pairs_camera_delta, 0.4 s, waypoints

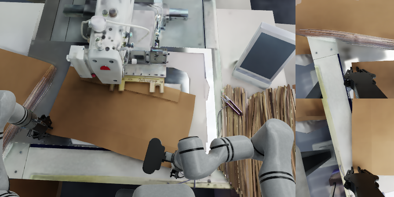R 95 241 819, -1 36 93, 26 -90 35, 22. L -375 121 860, 1 35 94, 25 -91 34, 21. Camera 881, 0 -36 -93

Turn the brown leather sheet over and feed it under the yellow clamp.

R: position x=-1 y=+3 z=+0 rotation rx=-0.5 ry=-0.1 rz=-0.4 grip=-22 | L: position x=-3 y=+3 z=+0 rotation rx=-0.7 ry=-0.4 rz=-0.1 grip=-21
